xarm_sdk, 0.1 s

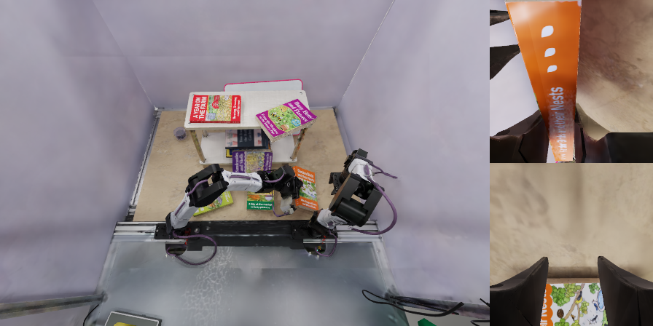R 190 -423 52, -1 -17 -99, -100 3 0, 51. L 195 -252 75, -1 -77 -64, 2 64 -77, 23. Camera -176 -3 952, 49 1 -87, 0 -100 -1
right.set_servo_cartesian([190.3, -422.6, 51.5, 179.8, -9.6, -91.8])
right.set_gripper_position(494)
left.set_servo_cartesian([194.7, -251.8, 75.1, -129.6, 0.5, 178.9])
left.set_gripper_position(219)

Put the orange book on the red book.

right.set_servo_cartesian([190.7, -422.9, 51.5, 179.7, -9.6, -91.7])
right.set_gripper_position(487)
left.set_servo_cartesian([193.7, -248.9, 85.0, -129.3, 0.5, 178.9])
left.set_gripper_position(0)
